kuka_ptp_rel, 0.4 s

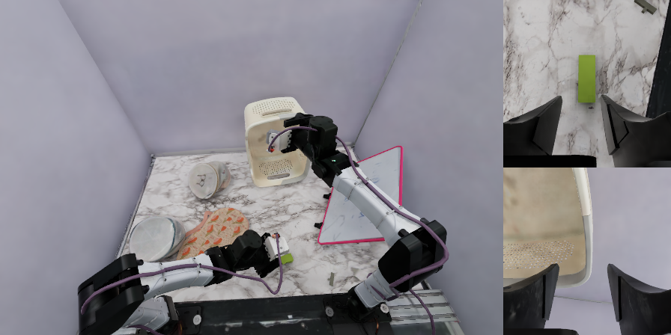R joints 22 94 89 -3 2 -85, 507 -158 374, 94 31 -15, 17 -3 98, 63. L joints -64 85 37 14 9 6, 158 -51 71, 22 -80 -56, -96 -27 0, 52. Camera -66 15 822, 65 -1 -76, -5 -100 -3

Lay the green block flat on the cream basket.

R: PTP_REL {A1 2.81, A2 13.75, A3 15.94, A4 -2.88, A5 1.40, A6 -2.42}
R: GRIP(63.9)
L: PTP_REL {A1 -1.41, A2 12.46, A3 1.09, A4 11.05, A5 -1.42, A6 -0.49}
L: GRIP(52.4)
